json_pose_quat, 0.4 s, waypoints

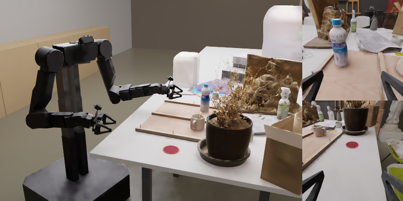R 533 -156 130, 85 49 -20, 50 -87 0, 100. L 583 482 150, 88 45 -17, 46 -89 -1, 99. Base. Camera 1527 -1168 787, -55 76 -34, 81 59 0
{"right": {"position": [0.533, -0.156, 0.130], "rotation": [0.162, -0.750, -0.201, -0.609], "gripper": 0.100}, "left": {"position": [0.583, 0.482, 0.150], "rotation": [0.155, -0.743, -0.177, -0.627], "gripper": 0.099}, "base": [0.000, 0.000, 0.000]}

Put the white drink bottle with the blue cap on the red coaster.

{"right": {"rotation": [0.162, -0.749, -0.201, -0.610], "gripper": 0.099}, "left": {"position": [0.677, 0.583, 0.123], "rotation": [0.199, -0.727, -0.238, -0.613]}}
